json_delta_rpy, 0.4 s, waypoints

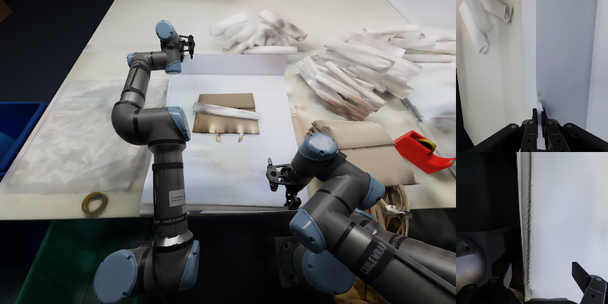R 226 -236 99, -14 0 -99, 99 -2 -14, 88. L 1056 227 146, 68 0 -74, -73 3 -68, 8. Camera 74 -7 751, 47 -2 -88, -3 -100 1

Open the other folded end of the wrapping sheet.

{"right": {"rotation": {"roll": 0.0, "pitch": -0.1, "yaw": 0.0}}, "left": {"position": {"x": 14.8, "y": 0.0, "z": -34.8}, "rotation": {"roll": 0.0, "pitch": -3.5, "yaw": 0.0}, "grip": 0.00}}
